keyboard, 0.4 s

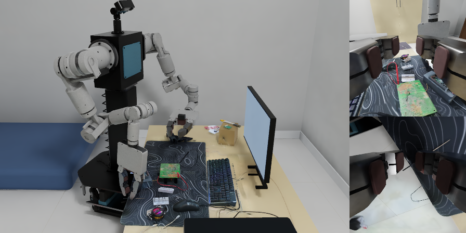R -226 950 1451, -10 99 4, 81 10 -58, 34. L -2 704 1658, -27 8 -96, -96 4 27, 46. Camera 962, 0 34 94, 100 0 0

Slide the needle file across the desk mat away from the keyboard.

R> a7 s1 L> x2
